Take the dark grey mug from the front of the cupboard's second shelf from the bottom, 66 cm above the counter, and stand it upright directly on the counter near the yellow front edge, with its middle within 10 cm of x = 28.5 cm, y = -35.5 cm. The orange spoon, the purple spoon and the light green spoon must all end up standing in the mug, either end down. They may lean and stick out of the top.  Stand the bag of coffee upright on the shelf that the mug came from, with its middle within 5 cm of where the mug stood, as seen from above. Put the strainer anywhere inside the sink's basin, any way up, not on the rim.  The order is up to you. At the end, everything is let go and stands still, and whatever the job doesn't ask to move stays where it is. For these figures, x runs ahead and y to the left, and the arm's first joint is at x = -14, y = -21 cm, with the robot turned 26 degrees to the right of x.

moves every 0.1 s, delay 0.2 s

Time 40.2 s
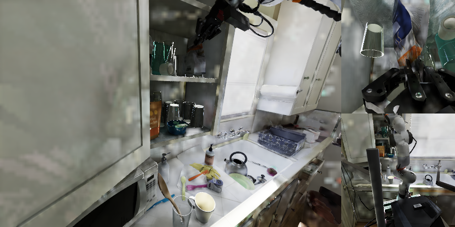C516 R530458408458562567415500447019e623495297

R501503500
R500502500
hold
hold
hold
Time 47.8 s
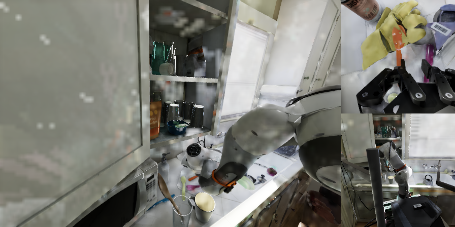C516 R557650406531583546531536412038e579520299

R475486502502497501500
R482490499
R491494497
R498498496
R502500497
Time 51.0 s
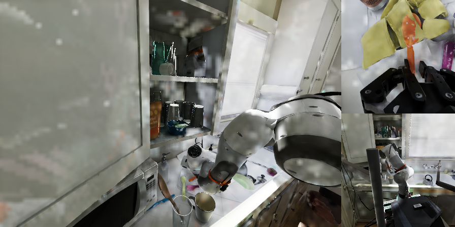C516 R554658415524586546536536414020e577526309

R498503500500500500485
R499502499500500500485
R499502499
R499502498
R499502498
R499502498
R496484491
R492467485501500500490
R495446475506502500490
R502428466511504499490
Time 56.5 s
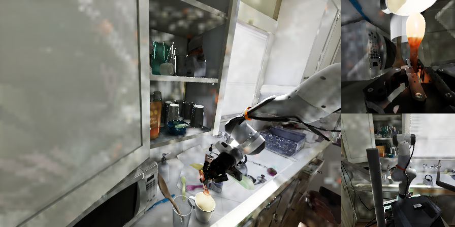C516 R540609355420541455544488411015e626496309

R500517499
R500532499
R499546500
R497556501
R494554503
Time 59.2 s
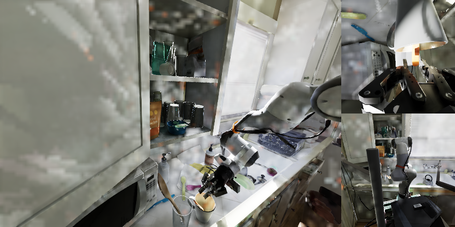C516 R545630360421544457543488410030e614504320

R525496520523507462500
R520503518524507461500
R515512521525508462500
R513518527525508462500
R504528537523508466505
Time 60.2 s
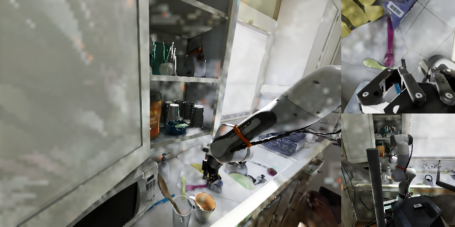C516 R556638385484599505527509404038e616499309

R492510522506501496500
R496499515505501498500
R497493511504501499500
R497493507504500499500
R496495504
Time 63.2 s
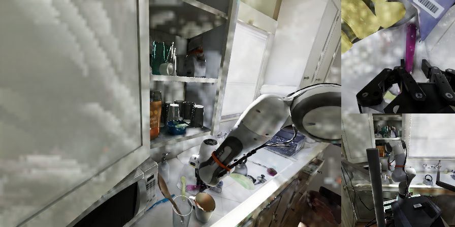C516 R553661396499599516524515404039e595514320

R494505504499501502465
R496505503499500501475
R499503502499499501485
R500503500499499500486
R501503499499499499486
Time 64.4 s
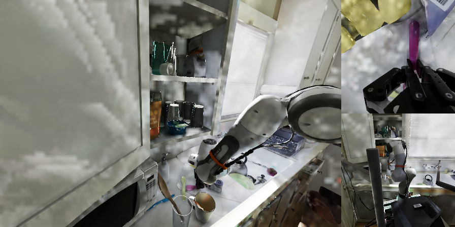C516 R551662398497599515522515404014e595514321

R481437489501500502490
R492428476502499509490
R505426463503499517490
R519432453503498521490
R526439447503497523490
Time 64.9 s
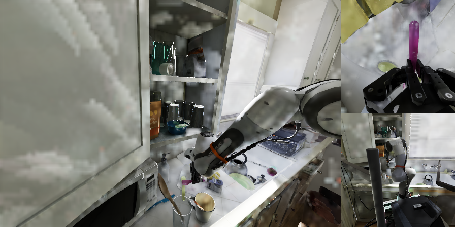C516 R542649396491598516523517404014e599509316

R528445447502496523490
R527449450502496522490
R523452454502496522490
R520453457502496522490
R516454455496495526490
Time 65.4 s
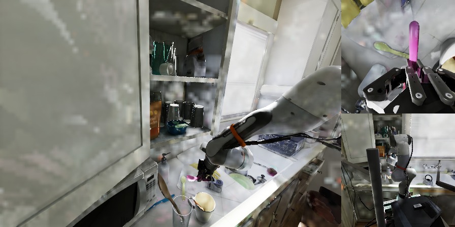C516 R546632382464592516519524405014e618497305

R510454450490493531490
R503458452483492534490
R500462457479493535490
R496469463475493533490
R493476467473493531490
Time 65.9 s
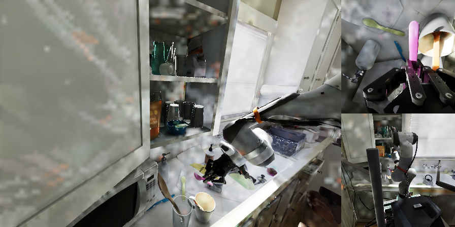C516 R547619368435576505517520404014e633493296

R491482470472493529490
R489487473471493527490
R493494483479495518490
R496499492488497510490
R498500497494498504490
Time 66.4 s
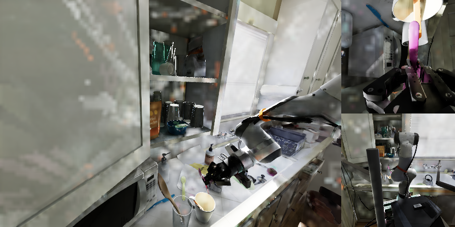C516 R543611357412542478522495403014e635493300

R499496496497498502490
R501493496497499502490
R502493495
R503495495
R503497495
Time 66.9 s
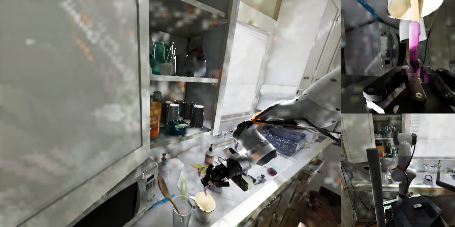C516 R542612357410536474525491404014e629495306

R503498494
R502499493
R502499494
R502499495
R502498497
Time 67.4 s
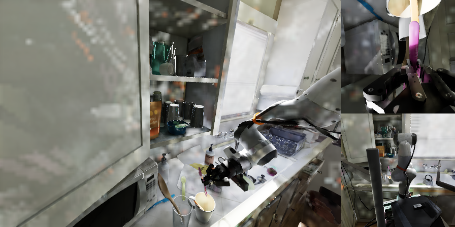C516 R542611357410534473525489404014e630495306

R502498498
R502499500
R501500500
hold
hold
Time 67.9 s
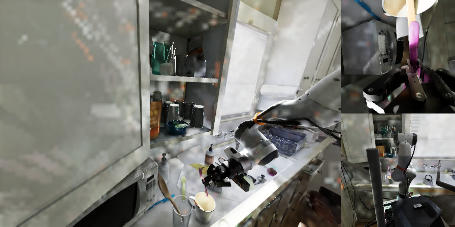C516 R542611356410534472525489404014e630495305

R500502501
R500502501
R500501501
R500501501
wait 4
R499516500
R499531500
R499545501
R497555502
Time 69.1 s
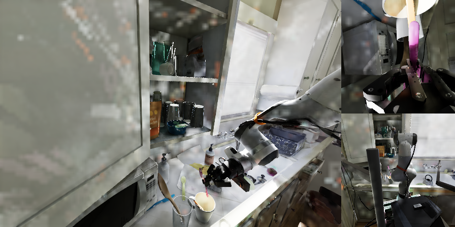C516 R543612356410535472525488404014e630495306

R495553503
R493548506
R492539509
R492531510502500503490
R492520511502501503490
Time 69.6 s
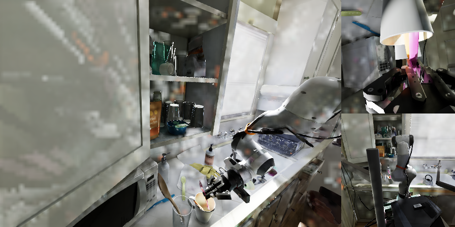C516 R544627353412537472525487404014e619499314

R492512510502501504490
R493506510501502504522
R493503509501502504522
R494502509501502504521
R494502508501502504512
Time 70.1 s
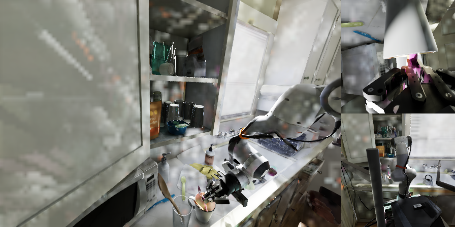C516 R544633354412538471526487404019e614503318

R495503506501501503500
R497504504
R498503502
hold
hold
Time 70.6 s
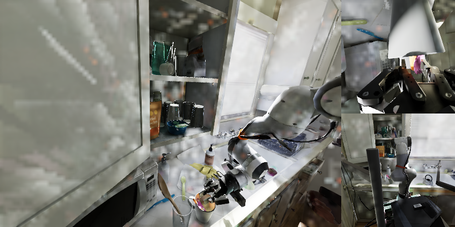C516 R543634356410535473525489404036e612504320

hold
R501498499
R501498499
R513486503
R524474507
R531470511506495496500
R534469513511490491500
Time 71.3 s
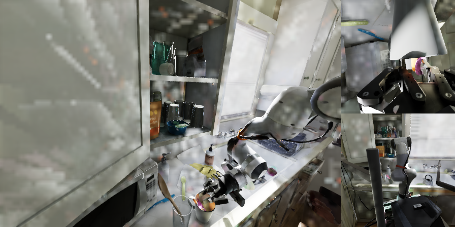C516 R543634357410535473525489404036e613504320

R529477515518484485500
R522485518524479480500
R514493520528476477500
R509499521530475476500
R505504520530475475500
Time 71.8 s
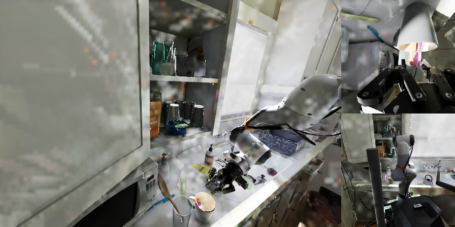C516 R553628363421552467540504409036e621499314

R504506520530475475500
R502508521531475475500
R500508523531475476500
R494509523532475477500
R489510524532475477500
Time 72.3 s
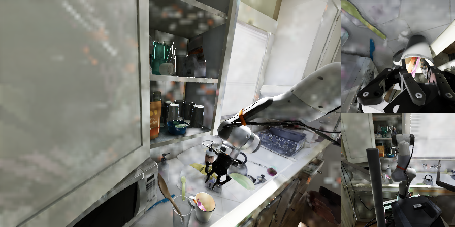C516 R556630371453584472572518433036e623497308

R476515524531475478500
R465520524531475478500
R451527522528478481500
R440533521525481483500
R433536520522484485500
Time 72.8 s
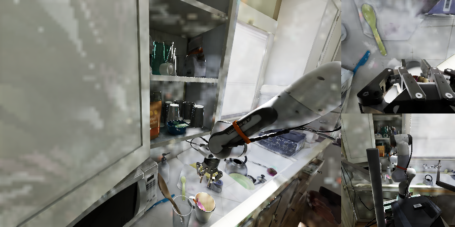C516 R551635378485599498594514468036e616498307

R429536521521485486500
R447526520515490491500
R466515518510495495500
R484505517507499498500
R494497516506500499500
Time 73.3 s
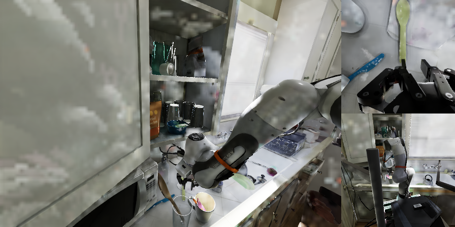C516 R530647381500598518600502490036e597508309

R496493512505500500500
R495494507504500500500
R495496503
R496498500
hold
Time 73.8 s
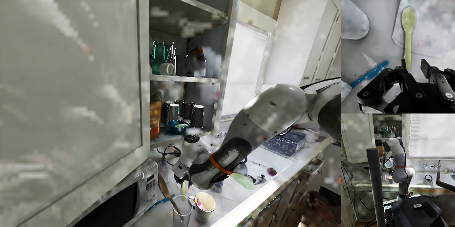C516 R528647385501597522600501491036e593510309

hold
hold
R501501501
hold
hold
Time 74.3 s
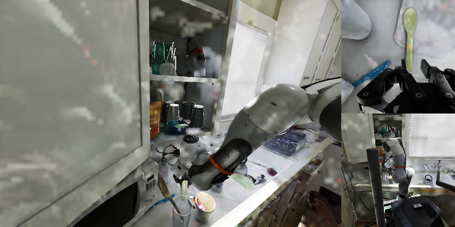C516 R527647385501597523600501491036e593511309

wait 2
R501512503
R501524506
R502534509499499500500
R502540510
R499535508
R497526506
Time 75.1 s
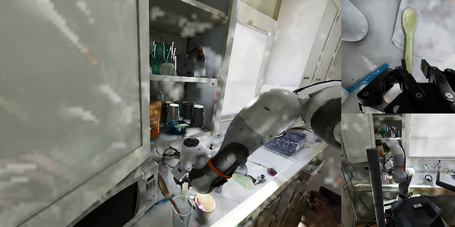C516 R529652386502597524600500491036e590513310

R495519503
R494514501497499501500
R494509500497499501500
R495505499497499501500
R496503499497499501500
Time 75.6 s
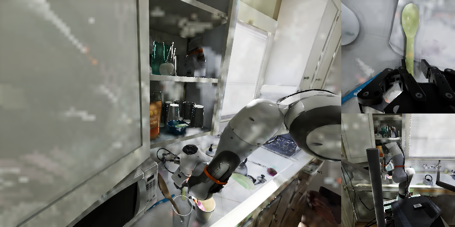C516 R529661389503597525600499491036e586519314

R496502498497499501500
R497501498497499501464
R497501497497499501464
R498501498498500501468
R499501498498500501478
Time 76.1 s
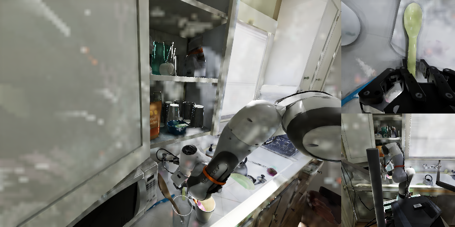C516 R528662389502597524600500492027e585519314

R500501498499500500483
R501501498499500500483
R501501498500500499483
R501501498
R501501498
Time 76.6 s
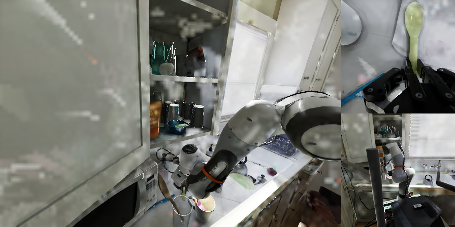C516 R528662389501597523600500492017e586519315

R501500498
R501500498
R501482491498501501490
R502464483497502502490
R506448480490510510490
R511436478484517518490
R519433481479521524490
R527433485478522526490
R530437487478523527490
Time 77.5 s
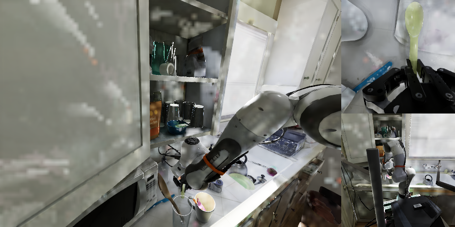C516 R526652384494599512598508481017e593513314

R529440485478523526490
R527443484478524526490
R526445484478524526490
R525446484478524525490
R526447485478524525490
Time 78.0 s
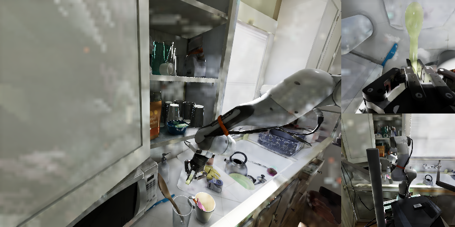C516 R532632380460591488579528446017e613501313

R526450484477525524490
R527453483476525523490
R528458480475525521490
R528463478473525520490
R526472472470525516490
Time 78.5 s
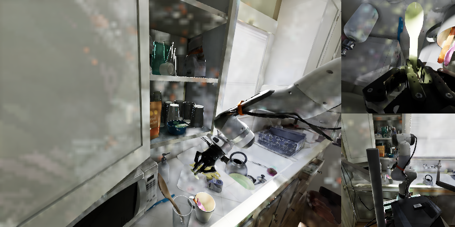C516 R536614375428566480548528417017e625496306

R524479466466525513490
R521487461463524511490
R520493458462522509490
R518496469472516505490
R517498481483510502490
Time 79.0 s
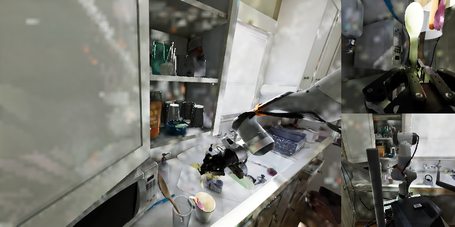C516 R540605365410541482519499402017e632494300

R514497492491507500490
R512496497495505499490
R511497499496504499490
R511498499497503499490
R511499499498503499490
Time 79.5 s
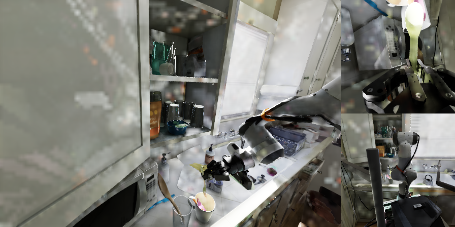C516 R541604359407534483511482402017e634493297

R508500498
R505501498
R502501499
R500502501
R500503502
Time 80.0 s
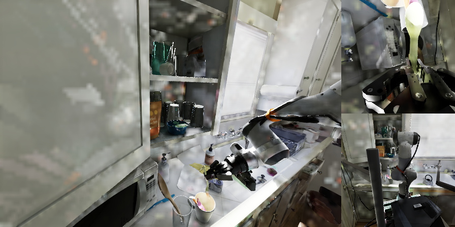C516 R544603358407533485508480402017e636493295

R500503502
R499502501
R499502501
R499502500
R499501500
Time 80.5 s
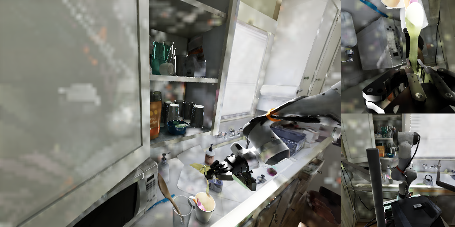C516 R544604359407534486507480402017e636493295

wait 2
R498518500
R497534500
R496550500
R495559502
R492556504
R490551505
R490541506500500503490
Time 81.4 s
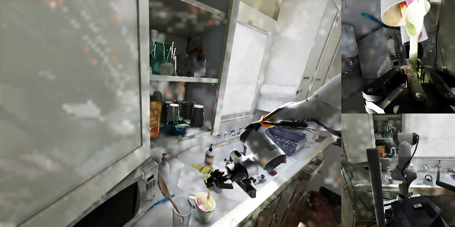C516 R546616357408537485508479402016e631494303

R490532506501500503490
R491520506501501503490
R492510505501501503490
R493503504501501504514
R493500503501502504514
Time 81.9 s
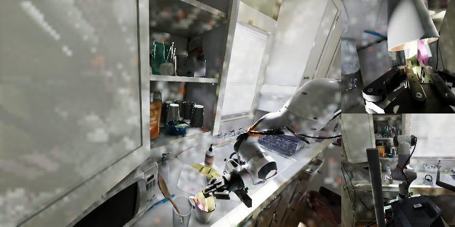C516 R545629358409537484509478403017e623499315

R494499503502502504514
R494499503502502503505
R496500502
R497501501
R498501500
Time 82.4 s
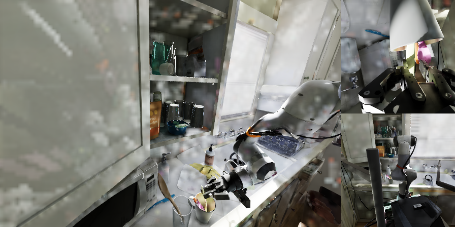C516 R544629358408536485508480402030e622500317

hold
hold
hold
hold
R510490502
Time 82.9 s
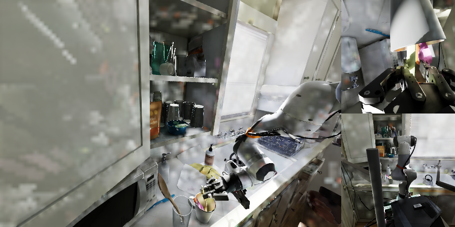C516 R543630359407535486508480402030e622500317

R520481503
R529472505
R538464504
R545455502498500500527
R549450499498500500527
R551447497498500500540
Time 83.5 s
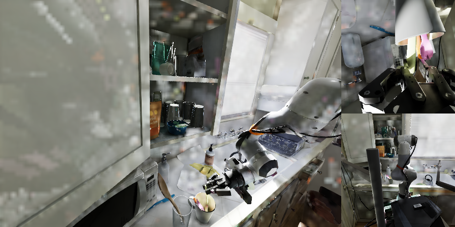C516 R548625362407535486508482402032e625498314

R552445495498500500540
R539458492498500500535
R526472490498500500526
R514486487498500499516
R509495486497499499507
